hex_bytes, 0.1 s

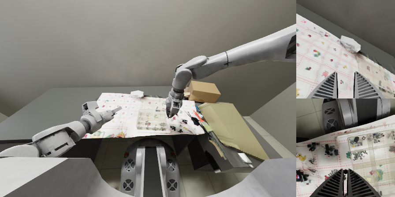R 163 507 373, -1 100 1, -97 -1 22, 7. L -207 441 379, 23 52 82, 86 -51 8, 35. Base. Camera 596, 0 67 75, 100 -1 0

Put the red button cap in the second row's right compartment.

7B08AF81D80D7F77B5F4F7D88518DB7717297BDB25800800800
